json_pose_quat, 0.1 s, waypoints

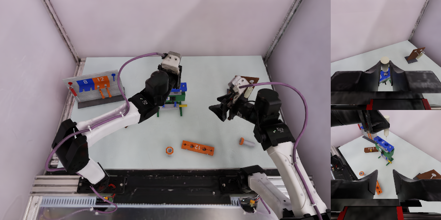R 247 -162 293, 65 72 -25, 74 -67 0, 48. L 381 -17 329, 92 -38 -5, -38 -92 -1, 23. Camera -179 16 960, 51 2 -86, 1 -100 -1
{"right": {"position": [0.247, -0.162, 0.293], "rotation": [0.247, -0.723, -0.323, -0.559], "gripper": 0.048}, "left": {"position": [0.381, -0.017, 0.329], "rotation": [0.132, 0.710, -0.144, 0.676], "gripper": 0.023}}

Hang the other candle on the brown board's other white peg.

{"right": {"position": [0.241, -0.142, 0.288], "rotation": [0.212, -0.640, -0.395, -0.624]}, "left": {"position": [0.341, 0.008, 0.324], "rotation": [0.203, 0.777, -0.121, 0.584], "gripper": 0.000}}
